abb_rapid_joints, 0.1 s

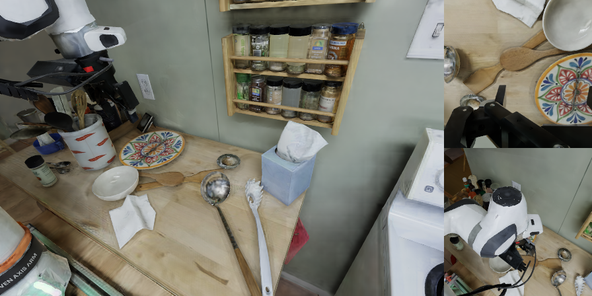R joints -4 -46 -3 -158 -3 121 -6, 338 -44 273, 12 -2 -99, 1 100 -2, 88. Camera 32 -528 525, 68 43 -59, 48 -87 -8
MoveAbsJ [-3.7,-46.0,-3.5,-158.3,-2.8,120.5,-5.5], vmax, fine, tool0;
g_MoveTo 87.8;

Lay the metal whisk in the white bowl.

MoveAbsJ [-3.2,-43.8,-2.7,-157.8,-2.3,121.8,-4.6], vmax, fine, tool0;
g_MoveTo 49.9;
